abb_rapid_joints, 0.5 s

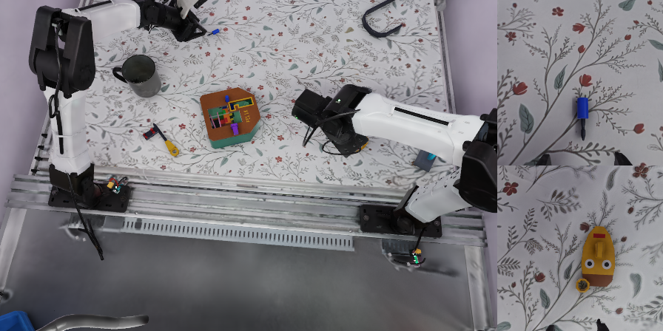R joints 56 91 60 -67 26 109, 191 -243 89, 30 -35 -89, -77 -63 -2, 27. L joints -15 130 95 -17 27 30, 520 175 57, 41 -58 -71, -82 -57 -1, 41. Camera -154 -21 854, 31 2 -95, 8 -100 1
T_ROB_R: MoveAbsJ [56.1,91.4,60.3,-66.8,26.0,108.9], vmax, fine, tool0;
T_ROB_R: g_MoveTo 26.8;
T_ROB_L: MoveAbsJ [-15.2,130.2,94.8,-16.9,26.7,30.1], vmax, fine, tool0;
T_ROB_L: g_MoveTo 40.7;

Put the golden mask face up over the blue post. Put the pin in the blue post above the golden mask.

T_ROB_R: MoveAbsJ [53.0,90.1,54.5,-64.8,27.8,110.2], vmax, fine, tool0;
T_ROB_R: g_MoveTo 26.7;
T_ROB_L: MoveAbsJ [-15.3,130.2,94.8,-16.9,26.7,30.1], vmax, fine, tool0;
T_ROB_L: g_MoveTo 40.1;
